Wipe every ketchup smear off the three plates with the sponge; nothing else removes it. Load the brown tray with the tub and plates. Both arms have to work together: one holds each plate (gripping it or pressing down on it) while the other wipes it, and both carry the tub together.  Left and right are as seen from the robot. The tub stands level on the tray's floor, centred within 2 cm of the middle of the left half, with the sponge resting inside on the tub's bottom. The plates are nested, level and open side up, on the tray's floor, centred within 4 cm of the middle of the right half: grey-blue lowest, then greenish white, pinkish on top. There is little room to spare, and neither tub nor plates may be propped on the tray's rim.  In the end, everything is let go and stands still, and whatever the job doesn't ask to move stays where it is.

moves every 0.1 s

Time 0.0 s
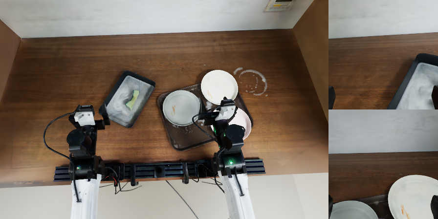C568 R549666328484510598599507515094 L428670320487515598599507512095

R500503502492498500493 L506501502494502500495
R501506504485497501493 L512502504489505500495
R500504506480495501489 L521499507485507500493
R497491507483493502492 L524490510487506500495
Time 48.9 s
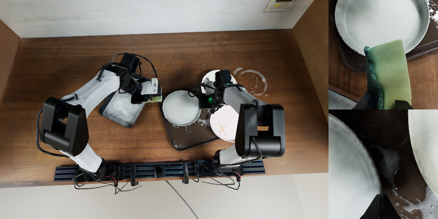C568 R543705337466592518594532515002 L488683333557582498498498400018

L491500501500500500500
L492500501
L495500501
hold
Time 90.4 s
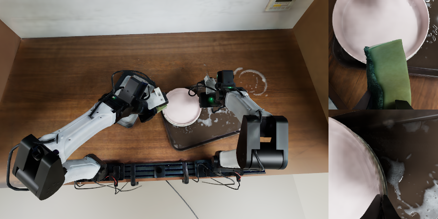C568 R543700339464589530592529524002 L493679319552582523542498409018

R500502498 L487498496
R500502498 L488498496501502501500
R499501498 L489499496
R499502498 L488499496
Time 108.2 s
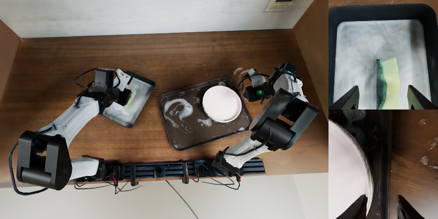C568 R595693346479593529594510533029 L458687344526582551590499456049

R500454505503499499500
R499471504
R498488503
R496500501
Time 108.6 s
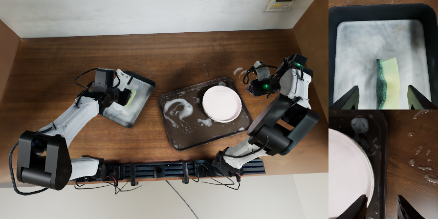C568 R596683347481593532594507534029 L458687344526582551590499456049

R496503500
R496502500
R496502500
R497502501
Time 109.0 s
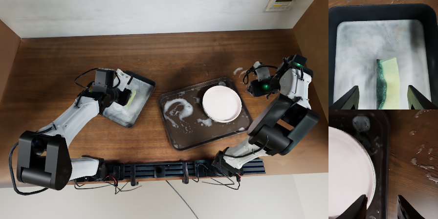C568 R596683347481593531594508534029 L458687344526582551590499456049

R498502501
R498502500
R498502500
R498502500
R499502500
R499502500
R499502500
R500502500
R500502500
R500502500
R500502500
R496513497
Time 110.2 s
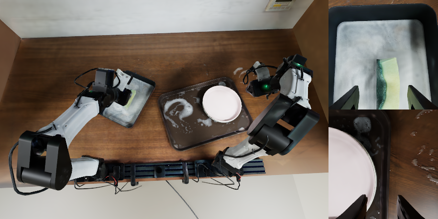C568 R596683347480593532594508534029 L458687344526582551590499456049

R492524494500501500500
R489538491
R486545488497502502500
R488532491498502502500
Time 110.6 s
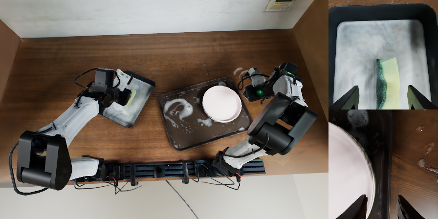C568 R594693346481592533594507534029 L458687344526582551590499456049

R490529492497503502500
R493529494497504501500
R493527494497504502500
R493523492496504502500
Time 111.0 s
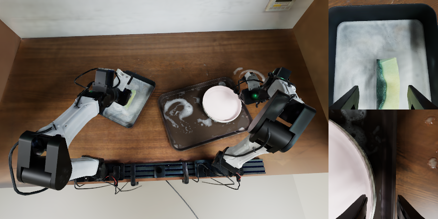C568 R593700346481592534594508532029 L458687344526582551590499456049

R499515494497503501500
R505510497498502501500
R511509499
R517508503
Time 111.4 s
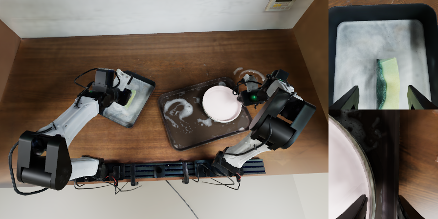C568 R593704345479593531594511531029 L458687344526582551590499456049

R519501505
R519497504
R512497500
R507497500
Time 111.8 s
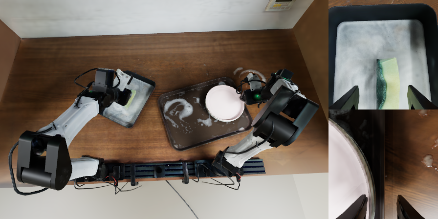C568 R597704346479592532594511531029 L458687344526582551590499456049

R505489499
R505480499
R507466502501501497500
R509454504502501495500
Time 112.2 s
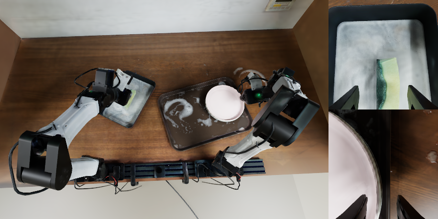C568 R596700345476593528594515531029 L458687344526582551590499456049

R510445506504501494500
R510441506505501493500
R509458505505501494500
R508475503505501494500
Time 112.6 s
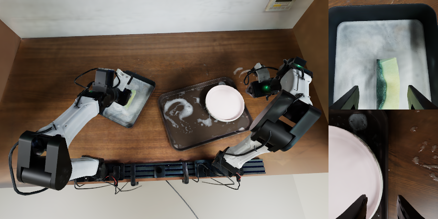C568 R597687347478593530594513531029 L458687344526582551590499456049

R506487500503501495500
R504490498502501496500
R504490498501501496500
R504490498501501496500
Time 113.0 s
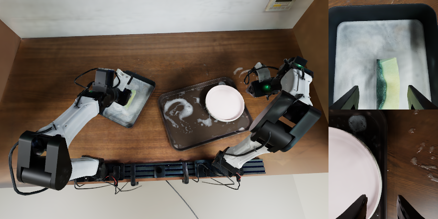C568 R597686347478593531594512531029 L458687344526582551590499456049

R504491499501501497500
R503494499
R503497500
R503498500
